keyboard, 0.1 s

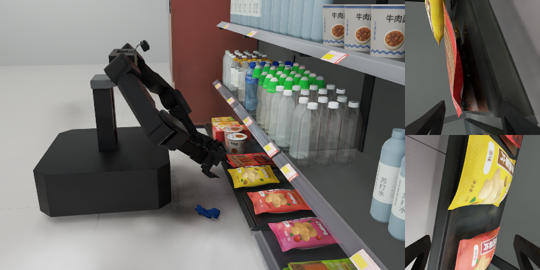R 95 725 1526, 69 62 37, 55 -78 29, 86. L 121 820 1902, 75 32 -58, -25 95 21, 58. Camera 858, 0 34 94, 100 0 0

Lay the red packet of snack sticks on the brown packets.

L> a8 r10 w10 i2 j3 z9
